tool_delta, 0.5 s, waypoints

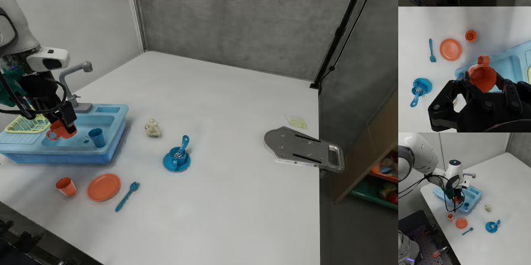R -379 367 422, 1 100 -1, -91 2 41, 59. Camera 564, 0 67 74, 100 -1 0

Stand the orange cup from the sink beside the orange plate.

R538414594498499498460
